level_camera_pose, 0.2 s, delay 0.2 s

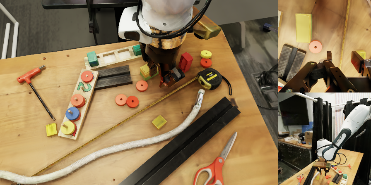R 51 491 295, 1 100 0, 59 -1 -81, 36. Camera 601, 0 89 46, 100 0 0
R513623324501600500559499419036

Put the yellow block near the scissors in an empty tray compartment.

R515632309500600500564500423036
